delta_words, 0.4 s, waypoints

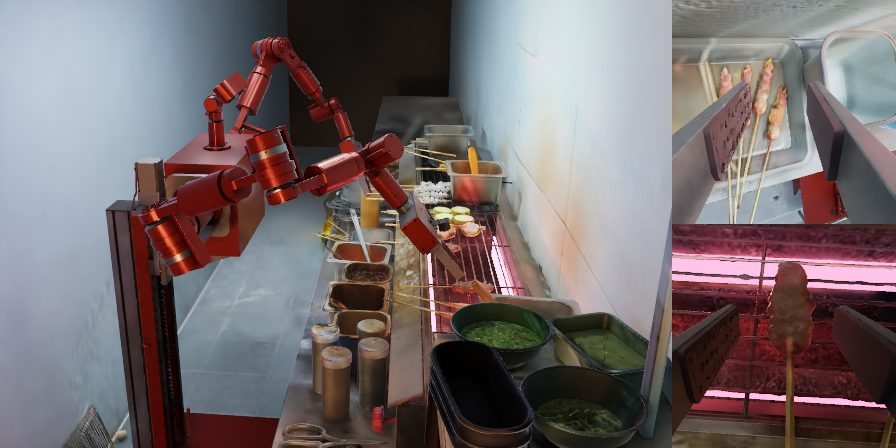R 255 618 1427, 65 76 -2, -4 0 -100, 55. L 102 711 2255, 34 87 -36, -23 -30 -93, 33. Camera 904, 0 34 94, 100 0 0

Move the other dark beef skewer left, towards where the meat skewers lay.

R right 29 down 39 near 3 tipaway 0 L right 3 up 3 near 2 tipright 1 close 1
